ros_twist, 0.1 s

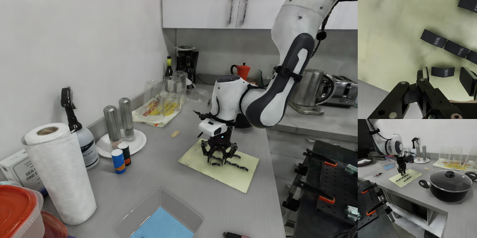R 476 140 18, 0 0 -100, -85 -52 0, 48. Camera 259 645 495, 56 -69 -47, -77 -63 1

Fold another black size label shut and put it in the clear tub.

twist: {linear: {x: -0.004, y: -0.002, z: -0.021}, angular: {x: 0.00, y: 0.00, z: 0.00}}
gripper: {position: 0.048}
